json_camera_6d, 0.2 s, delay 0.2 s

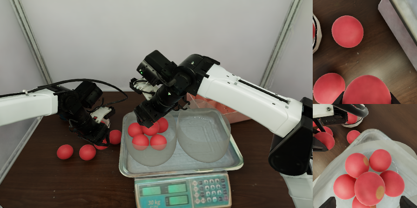R -22 34 627, -37 41 83, 68 -50 54, 79. L -194 131 702, 26 62 74, 84 23 -48, 50. Camera 657, 0 -77 -64
{"right": {"position": [-0.022, 0.034, 0.627], "rotation": [-0.636, -0.766, 0.089, 0.675, -0.497, 0.545], "gripper": 0.079}, "left": {"position": [-0.194, 0.131, 0.702], "rotation": [0.469, -0.751, 0.465, 0.845, 0.228, -0.484], "gripper": 0.050}}

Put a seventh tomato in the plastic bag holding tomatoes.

{"right": {"position": [-0.034, 0.030, 0.562], "rotation": [-0.240, -0.920, 0.309, 0.680, 0.068, 0.730], "gripper": 0.079}, "left": {"position": [-0.157, 0.084, 0.622], "rotation": [0.517, -0.843, -0.150, 0.554, 0.462, -0.693], "gripper": 0.048}}
